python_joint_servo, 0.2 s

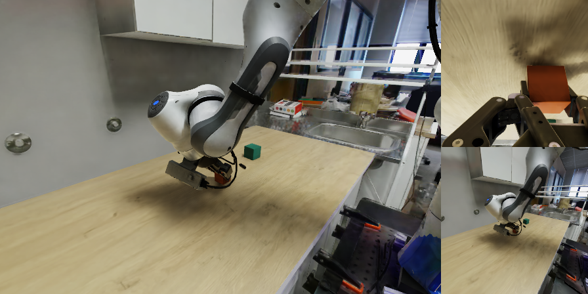R joints 34 31 -13 -113 -36 120 136, 547 76 24, 0 -65 -76, 100 1 -1, 40. Camera 123 564 374, 62 -69 -36, -74 -67 2
arm.servo_j([0.591, 0.549, -0.221, -1.967, -0.631, 2.096, 2.380])
arm.gripper.move(0.040)

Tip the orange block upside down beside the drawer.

arm.servo_j([0.593, 0.563, -0.221, -1.960, -0.634, 2.105, 2.385])
arm.gripper.move(0.000)
